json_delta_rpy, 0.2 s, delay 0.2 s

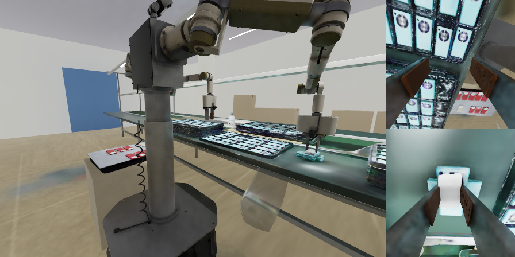R 549 -582 47, 0 0 -100, -3 100 0, 31. L 440 35 161, 0 -1 -100, -97 -25 0, 67. Camera -371 -762 283, 62 76 -18, 78 -63 0

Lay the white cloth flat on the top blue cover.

{"right": {"position": {"x": -0.5, "y": 1.2, "z": -1.2}, "grip": 0.29}, "left": {"grip": 0.78}}
